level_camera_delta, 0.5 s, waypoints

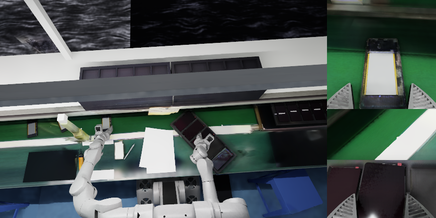R 276 1474 423, 26 80 53, 72 20 -66, 75. L -459 1525 518, -10 75 66, 99 0 15, 90. Camera 1540, -1 91 40, 100 1 0

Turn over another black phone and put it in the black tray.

R500516502501501500490 L502508506501500500501
